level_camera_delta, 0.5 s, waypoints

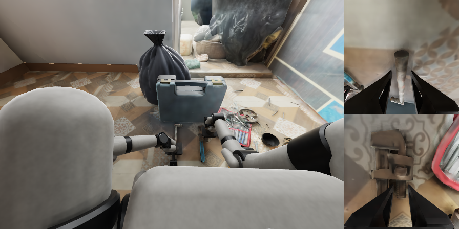R 244 709 454, 0 98 18, 100 0 0, 31. L 20 712 339, 14 97 21, -99 14 3, 40. Base. Camera 733, 0 73 69, 100 0 0

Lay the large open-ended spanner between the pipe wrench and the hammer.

R490480495498500500501 L500480502501499500501 B500500499
